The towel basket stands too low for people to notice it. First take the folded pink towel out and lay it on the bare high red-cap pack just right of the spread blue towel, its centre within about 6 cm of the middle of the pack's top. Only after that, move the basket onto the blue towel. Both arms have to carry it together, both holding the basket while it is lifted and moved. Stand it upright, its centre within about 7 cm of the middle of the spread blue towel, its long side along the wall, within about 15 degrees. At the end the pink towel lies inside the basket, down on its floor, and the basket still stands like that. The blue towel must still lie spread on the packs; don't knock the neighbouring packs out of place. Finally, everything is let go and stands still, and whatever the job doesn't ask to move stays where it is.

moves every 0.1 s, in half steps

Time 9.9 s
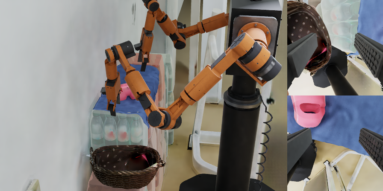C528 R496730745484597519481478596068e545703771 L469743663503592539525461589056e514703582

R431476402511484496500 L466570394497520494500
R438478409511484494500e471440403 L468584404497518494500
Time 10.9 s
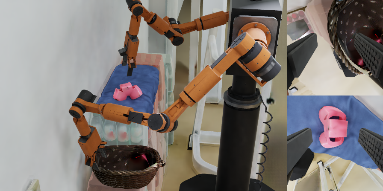C528 R481726724484596525468471590068e540690747 L456782625520592533544461581056e513700572

L498502498
hold
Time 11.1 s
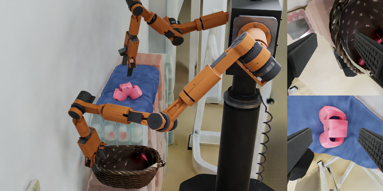C528 R481726724484596525468471590068e540690747 L456783624521592533544461581056e513699573

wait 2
R500512502498502498500
R501522504496504499500
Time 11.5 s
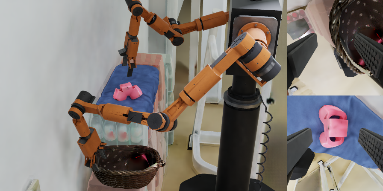C528 R482727724485596524469472591068e540691748 L456783624521592533544461581056e513699573

R502548512491506497500
R503570518489510496500
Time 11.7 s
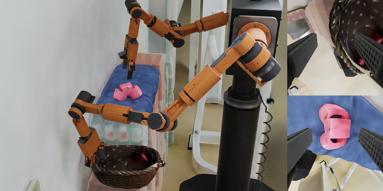C528 R482732726487597521471476593068e542694749 L456783624521592533544461581056e513699573

R503564516491510495500
R500550510493506497500
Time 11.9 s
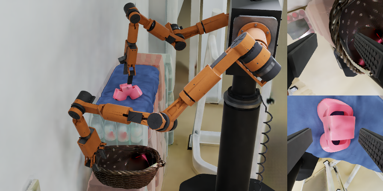C528 R482739727489598519474479594068e544698751 L456783624521592533544461581056e513699573

R499542508
R499536508498502498500
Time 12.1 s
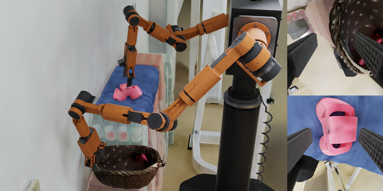C528 R482743728489598518474480595068e545700752 L456783624521592533544461581056e513699573

R499530506
R499526504
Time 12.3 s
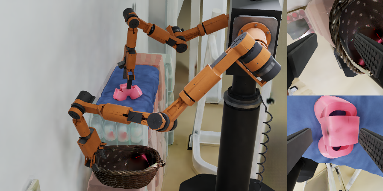C528 R481746728490598517475481595068e545701752 L456783624521592533544461581056e513699573

R498514502500500500460
R500504500500500500460
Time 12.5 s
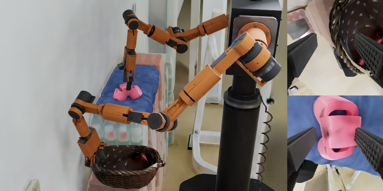C528 R481747728490598517475481595048e546702753 L456783624521592533544461581056e513699573

R500500500500500500460
R500500500500500500461
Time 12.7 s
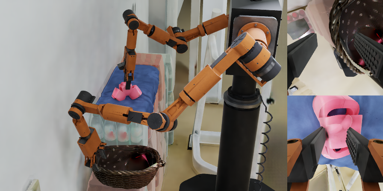C528 R481747728490598517475481595030e546702753 L456783624521592533544461581056e513699573

R500500500500500500470
R500500500500500500470
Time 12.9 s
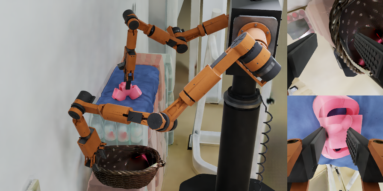C528 R481747728490598517475481595030e546702753 L456783624521592533544461581056e513699573

R500500500500500500470
hold
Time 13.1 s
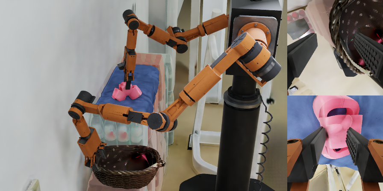C528 R481747728490598517475481595030e546702753 L456783624521592533544461581056e513699573

hold
hold
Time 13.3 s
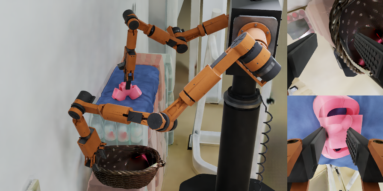C528 R481747728490598517475481595030e546702753 L456783624521592533544461581056e513699573

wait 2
R503486504
R503468508
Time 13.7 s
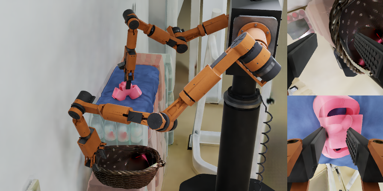C528 R482745729490598517475481595030e545701753 L456783624521592533544461581056e513699573

R509448531
R513434553
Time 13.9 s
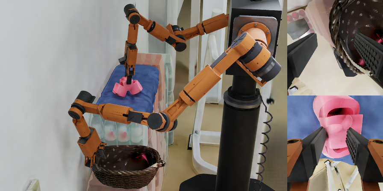C528 R483739733490598517474481595030e544700756 L456783624521592533544461581056e513699573

R517458590498504500490
R518484619
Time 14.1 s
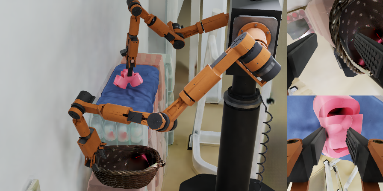C528 R484735743489598517475481595030e544700763 L456783624521592533544461581056e513699573

R521498634500504498490
R519500637500506500490e520526582
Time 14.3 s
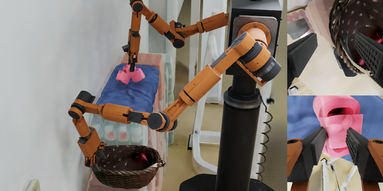C528 R486735757490598517476482595030e545703773 L456783624521592533544461581056e513699573

R519502639e526524581
R523502636498506500490
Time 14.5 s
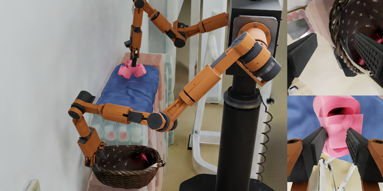C528 R488735771490598516478482596030e548705781 L456783624521592533544461581056e513699573

R521500638
R521500638500504498490
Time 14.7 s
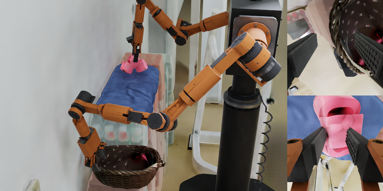C528 R491735786491598516479482596030e551706791 L456783624521592533544461581056e513699573

R521502638500506498490
R521502638
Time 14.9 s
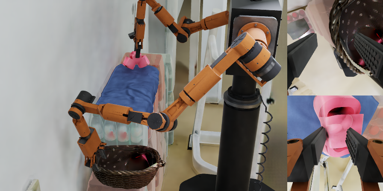C528 R493735800491598516480483596029e554706800 L456783624521592533544461581056e513699573

R521500638500504500490
R521500638498506500490
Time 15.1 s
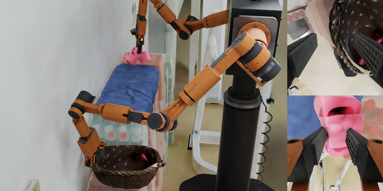C528 R495735814492598516481483597029e558705809 L456783624521592533544461581056e513699573

R521500636498506500490e533488565
R523500636e533486561
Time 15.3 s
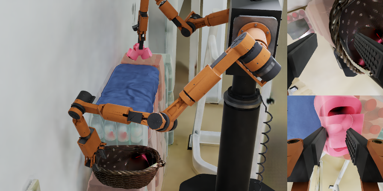C528 R497735829492598515482484597029e562704816 L456783624521592533544461581056e513699573

R520518616500504500490
R517534599
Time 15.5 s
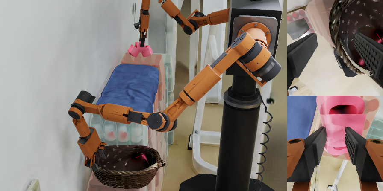C528 R499737840492598515483484597027e565703821 L456783624521592533544461581056e513699573

R512544557500502498473
R507546527500502498473
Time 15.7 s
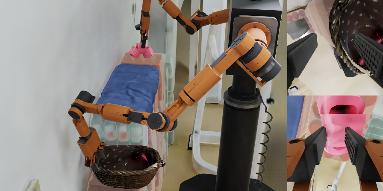C528 R500742845493599515484484597027e568704823 L456783624521592533544461581056e513699573

R502538510500500500473
R501528504
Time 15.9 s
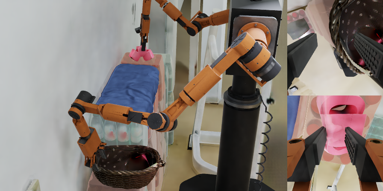C528 R500746846493599515484484597027e570706823 L456783624521592533544461581056e513699573

R500516500500500500525
R500504498500500500525
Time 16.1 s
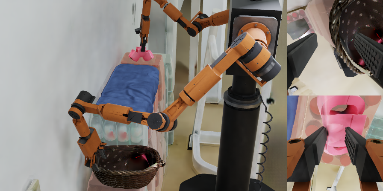C528 R500747846492598515484483597036e570707823 L456783624521592533544461581056e513699573

R502500500500500500524
R500500500500500500508
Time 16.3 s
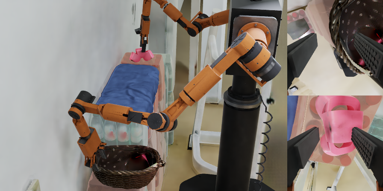C528 R500747846492598515484484597050e570707823 L456783624521592533544461581056e513699573

hold
hold
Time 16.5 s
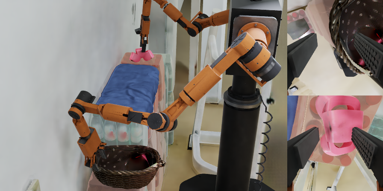C528 R500747846492598515484484597050e570707823 L456783624521592533544461581056e513699573

hold
hold
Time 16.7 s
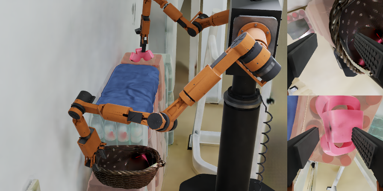C528 R500747846492598515484484597050e570707823 L456783624521592533544461581056e513699573

hold
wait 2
R502486500
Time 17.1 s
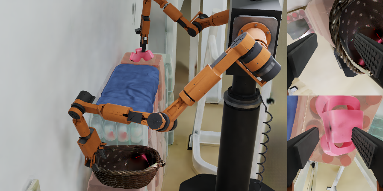C528 R500747846492599515484484597050e570707823 L456783624521592533544461581056e513699573

R504472497
R505446479498504500507
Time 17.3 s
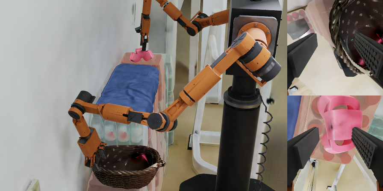C528 R501743845493599515484484597051e569705823 L456783624521592533544461581056e513699573

R508426462496508501507
R511452423492516503506
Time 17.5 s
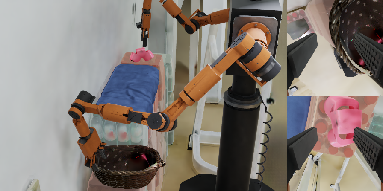C528 R501736840492599514489486598055e566704821 L456783624521592533544461581056e513699573

R515488388491524506500
R520512369489524504500
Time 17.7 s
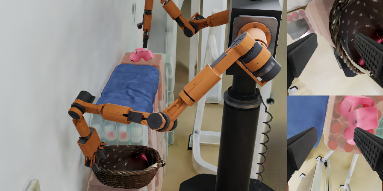C528 R503735827491599511499489599056e564707816 L456783624521592533544461581056e513699573

R520516367487524504500
R520516365487526504500
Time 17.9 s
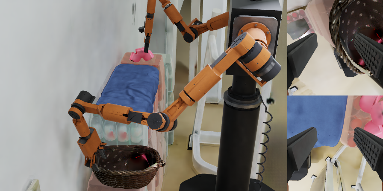C528 R505737813491599507510494599056e564712807 L456783624521592533544461581056e513699573

R520516365487526504500
R522516364487526504500
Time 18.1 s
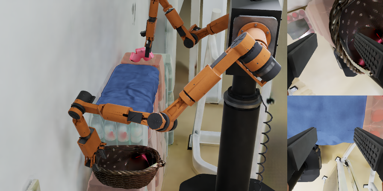C528 R507738799489599503520499598056e563716798 L456783624521592533544461581056e513699573

R522516364487526504500
R520516365489526504500
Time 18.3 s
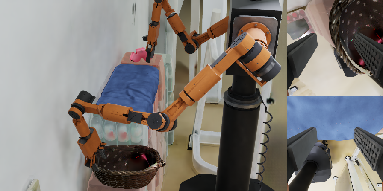C528 R509740785488599499530504595056e564720787 L456783624521592533544461581056e513699573

R520514365489526506500
R521514363487526506500
